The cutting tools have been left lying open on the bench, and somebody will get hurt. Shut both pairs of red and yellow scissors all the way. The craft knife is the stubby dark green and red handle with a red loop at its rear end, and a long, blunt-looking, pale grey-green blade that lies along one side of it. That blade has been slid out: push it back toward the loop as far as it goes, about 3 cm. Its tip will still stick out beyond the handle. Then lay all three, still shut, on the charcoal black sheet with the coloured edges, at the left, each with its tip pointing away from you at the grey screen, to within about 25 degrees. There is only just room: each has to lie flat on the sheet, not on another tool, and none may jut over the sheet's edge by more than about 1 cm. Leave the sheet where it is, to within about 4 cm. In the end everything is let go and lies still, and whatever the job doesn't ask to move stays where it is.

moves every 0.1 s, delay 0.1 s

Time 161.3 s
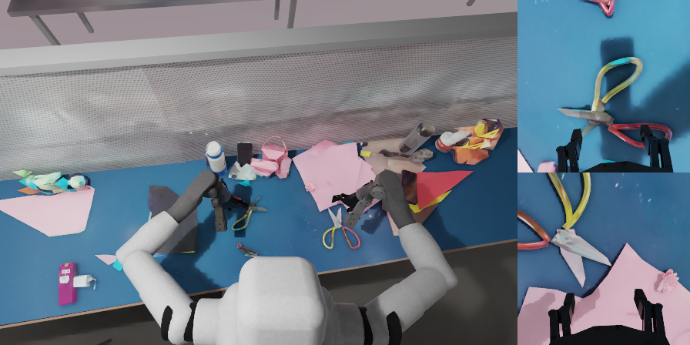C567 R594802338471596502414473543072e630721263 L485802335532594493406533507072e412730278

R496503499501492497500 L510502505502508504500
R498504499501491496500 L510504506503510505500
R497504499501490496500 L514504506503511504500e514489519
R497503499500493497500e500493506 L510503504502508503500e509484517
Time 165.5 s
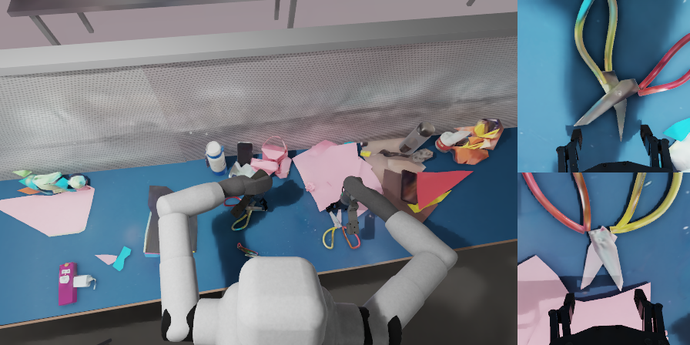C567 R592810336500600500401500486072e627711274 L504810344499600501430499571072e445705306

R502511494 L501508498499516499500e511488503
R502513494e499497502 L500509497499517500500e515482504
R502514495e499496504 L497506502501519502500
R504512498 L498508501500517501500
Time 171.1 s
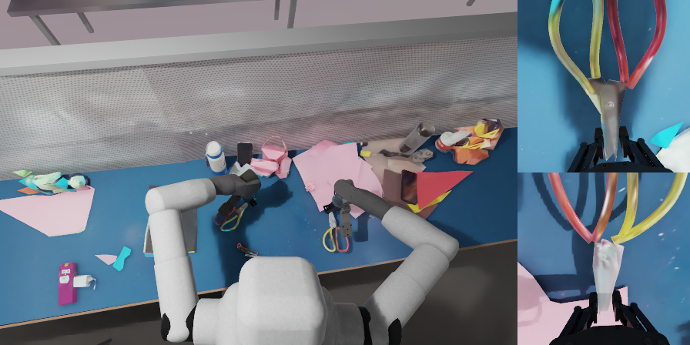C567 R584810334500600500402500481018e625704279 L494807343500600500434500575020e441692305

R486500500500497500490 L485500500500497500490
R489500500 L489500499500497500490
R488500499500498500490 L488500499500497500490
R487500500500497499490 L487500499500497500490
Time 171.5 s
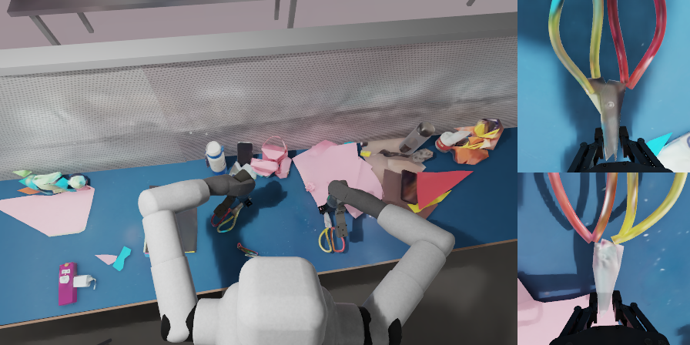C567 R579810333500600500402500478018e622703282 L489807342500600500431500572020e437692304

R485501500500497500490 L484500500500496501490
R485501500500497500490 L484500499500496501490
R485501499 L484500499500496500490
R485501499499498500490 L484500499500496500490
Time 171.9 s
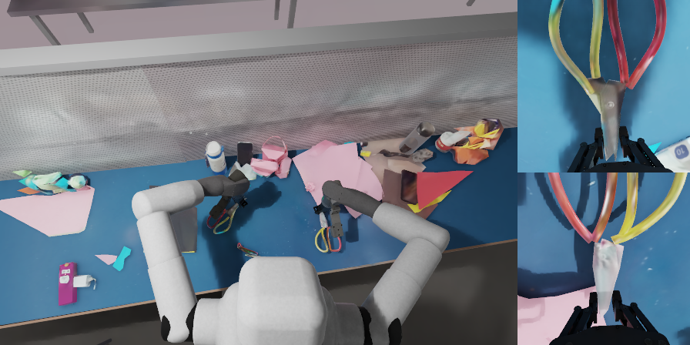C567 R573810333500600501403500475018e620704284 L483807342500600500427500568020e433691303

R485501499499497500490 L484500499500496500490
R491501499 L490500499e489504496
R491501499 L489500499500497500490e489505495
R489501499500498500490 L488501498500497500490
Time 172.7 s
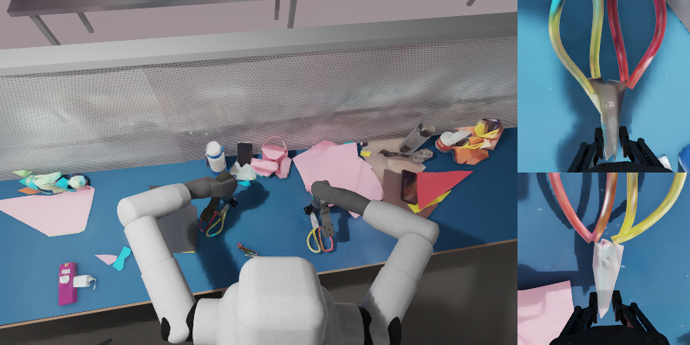C567 R563810333500600500405500469018e615705288 L472807341500600500421500561020e424691299

R486500500 L484500499500496500490
R491500500 L490500499
R492500500500498500490 L490500499500498500490e491505495
R489501500 L487500499500497500490e489505494
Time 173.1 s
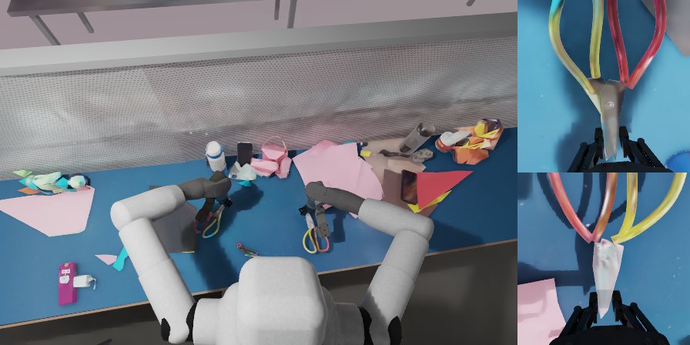C567 R558810332500600500406500467018e612704291 L467807341500600500418500557020e421691297

R486501500500497500490 L484502498499496500490
R485501500 L485501497499496501490
R485501500500497500490 L484501498500496501490
R485501500 L483501498500496500490
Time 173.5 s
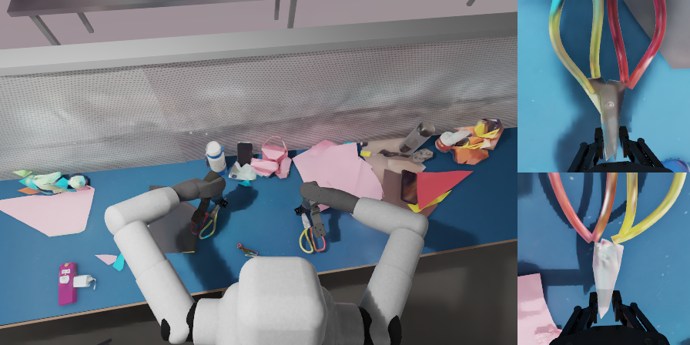C567 R553810332500600500407500464018e609705292 L462807341500600500415500553020e417692295

R486501499500497500490 L484500499500496500490
R491501499 L490500499
R491501500 L490500499500498500490
R489501500499498499490 L487500499500497500490e490504492
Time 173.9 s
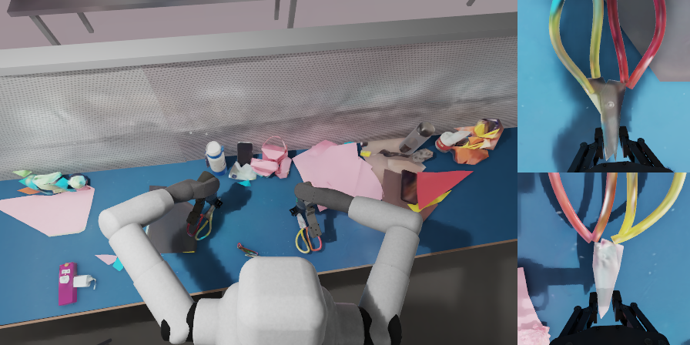C567 R548810332500600500408500461018e606705294 L457807340500600500413500549020e414692292

R485501499 L484500499500496500490e488505491
R485501499500498500490 L485501498500496500490
R485501499500497500490 L485501498500496500490
R486501499 L485501498500496500490
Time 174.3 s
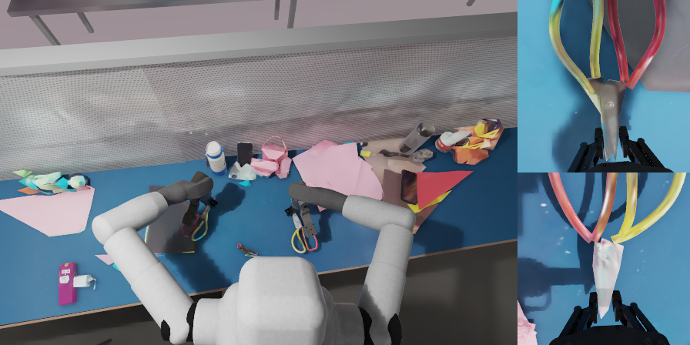C567 R543810332500600500409500458018e602706296 L451807340500600500410500544020e410693289

R486501500500498500490 L484501498500496500490
R491501500 L490500498
R490501499500498500490 L490500499500497500490
R488502499 L488500499500497500490
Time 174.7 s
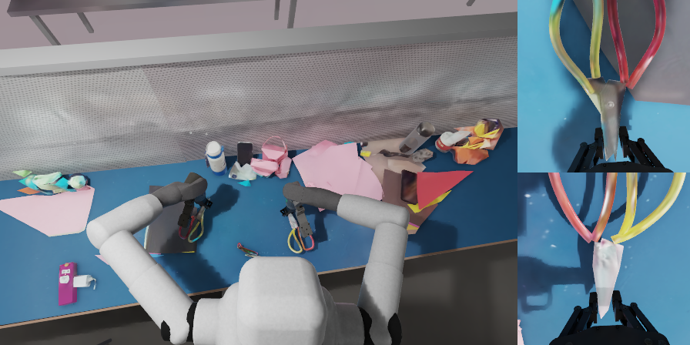C567 R538810332500600500410500456018e598707298 L446807339500600500408500540020e408693287

R485502499500497500490 L484500499500496501490
R486501500 L483500500500496501490
R485501499500497500490 L483500500500496500490
R485501499 L483500499500496500490
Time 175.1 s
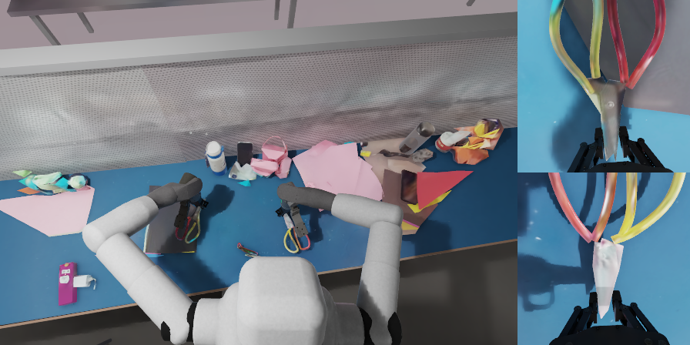C567 R533811332500600500412500453018e594707299 L441807339500600500407500536020e406693285

R485501499499498500490 L483500499500495500490
R491501499 L489500499500497500490
R492501499500498500490 L489500499500497500490
R490502499 L487500499500497500490
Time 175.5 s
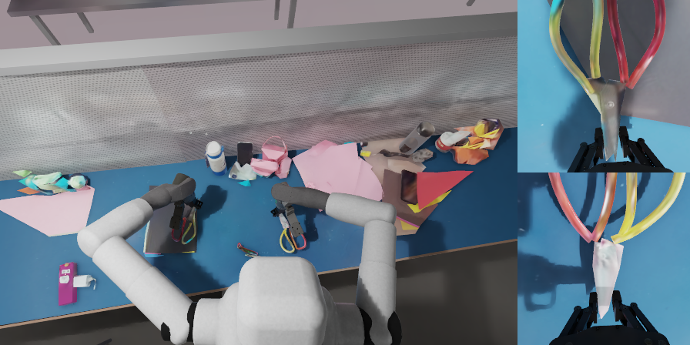C567 R528811332500600500413500451018e590708300 L436807339500600500405500531020e403693282

R487502499500498500490 L483500499500496501490
R488502499499498500490 L483500499500496501490
R488502499499497500490 L483500499500496500490e493505491
R487502499 L483500499500496500490e493506491
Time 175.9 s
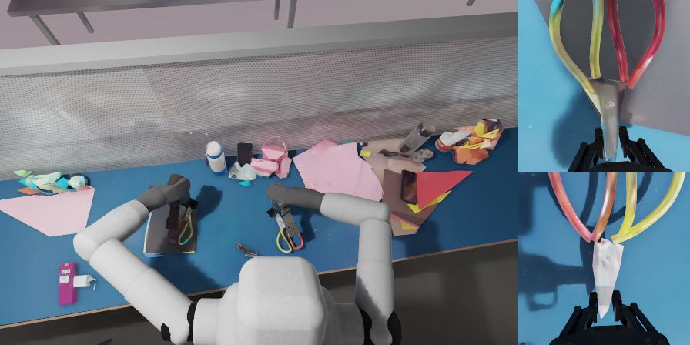C567 R524811332500600500414500449018e587709301 L430807338500600500404500526020e402693280

R487502498500498500490 L484501499499495500490
R492501498 L490501499499497500490
R496502499 L489501499500497500490
R497504500 L486501498500497500490
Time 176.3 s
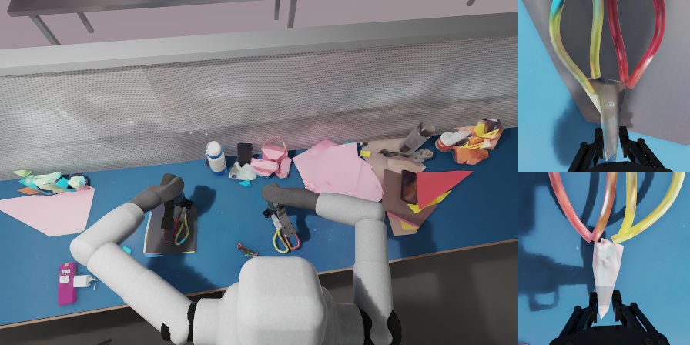C567 R520812331500600500415500447018e583709301 L425807338500600500402500522020e400694278

R495505499 L483501498500496500490
R495505499500499500490e493499501 L483501498500496500490
R496505499e493499501 L483501498500496501490
R497504501 L483501498499496501490
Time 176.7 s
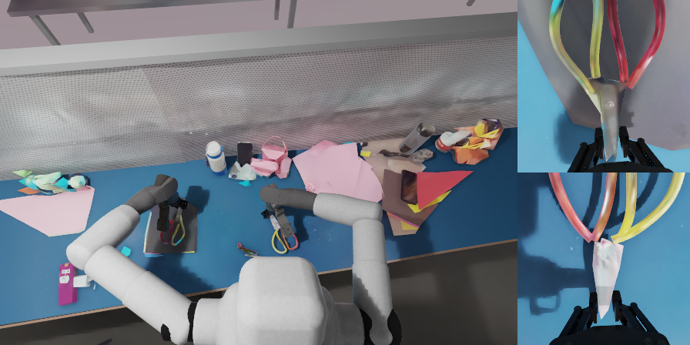C567 R518813331500600500416500446018e581710302 L420807338500600500401500517020e398694275

R496504501500499500490 L484500498499496500490
R497503500 L489500498500497500490
R499504499 L488501498500497500490
R500505499 L486501498500496500490
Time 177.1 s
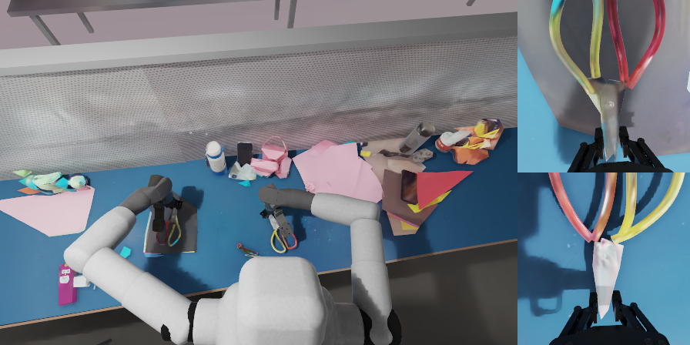C567 R517814332500600500416500446018e580710302 L415807337500600500401500512020e397694274

R500506498 L483501498500495501490
R500506498 L483501497499496501490
R500506499 L483501498499496500490
R500505499 L483501498500496500490
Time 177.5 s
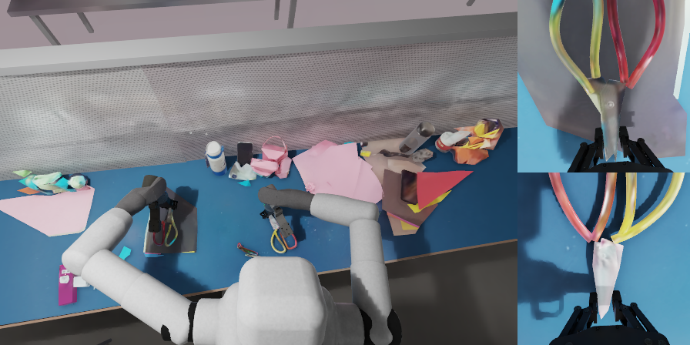C567 R517816331500600500416500445018e579711302 L409807337500600500400500507020e396695272

R500505499 L484501497500496501490
R500504499 L489501497
R500503499 L490501498500498500490
R500503499 L489501498500497500490
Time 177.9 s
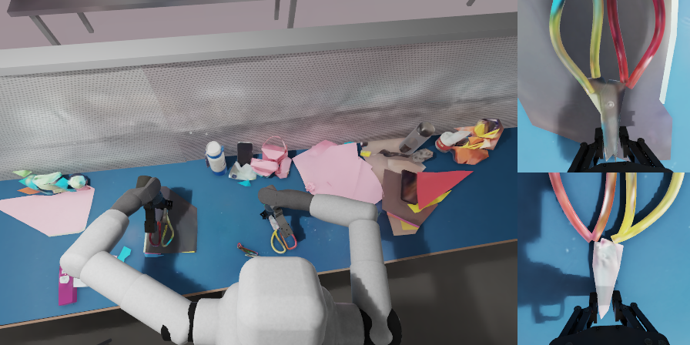C567 R517817331500600500416500445018e579712301 L404807337500600500400500503020e396695271

R499503499 L488501498499497500490
R499503499 L490501498
R500502499 L491501498500498501490
R500502499 L492501498
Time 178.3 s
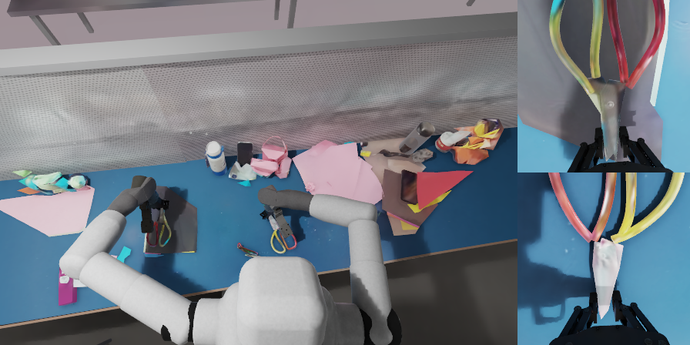C567 R517818331500600500416500445018e579712301 L401807337500600500400500500020e395695271

R500503499 L493501498499498500490
R500503499 L494501498
R500502499 L494501498500498500490
L494501498
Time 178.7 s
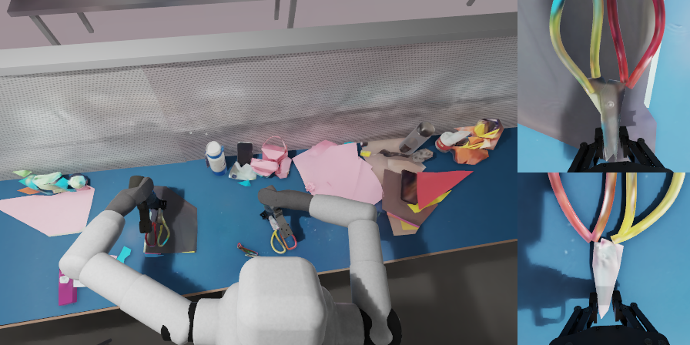C567 R517818331500600500416500445018e578713301 L399807336500600500400500497020e395695270

L494501498
L495501498
R500501500 L495502498499499500490
L495502498
